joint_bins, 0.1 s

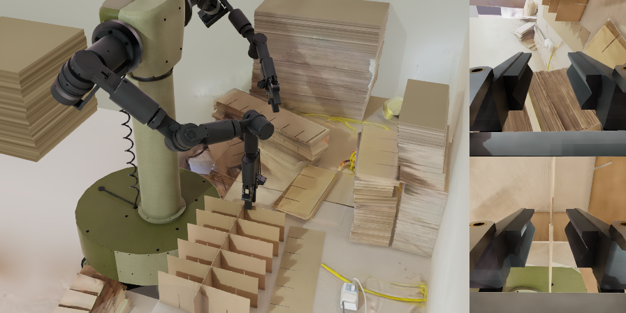R joints -42 100 30 -48 36 85 47, 398 -77 148, 1 0 -100, 2 -100 0, 29. L joints -61 -30 108 -116 52 -22 9, 378 282 344, 46 -78 -42, -22 36 -91, 33. Camera 873 -1534 1388, -28 78 -56, 94 34 0

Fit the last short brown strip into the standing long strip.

131 118 128 109 135 140 133 98 128 128 128 128 128 128 128 115
